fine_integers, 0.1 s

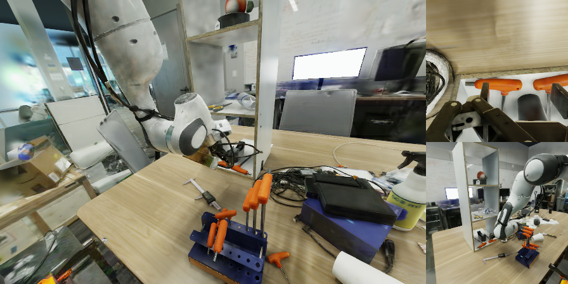R 676 22 115, 45 -3 -89, 10 100 1, 70. Camera 203 -278 479, 73 53 -42, 55 -83 -8
67556,2237,11461,1314,26726,-170,6967

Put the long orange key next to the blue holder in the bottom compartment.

done
